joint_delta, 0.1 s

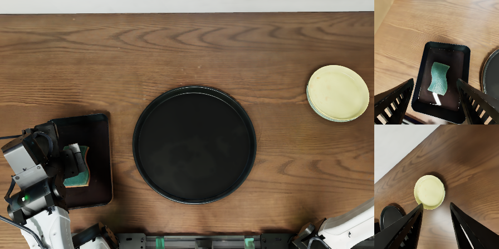R joints -46 118 115 -68 -29 -14, 385 -523 201, 53 14 -84, -33 -87 -36, 50. L joints 28 49 38 -43 3 12, 215 359 153, 54 25 -80, 30 -95 -9, 80. Camera 29 38 894, 34 1 -94, 0 -100 -1

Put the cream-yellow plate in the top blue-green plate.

done
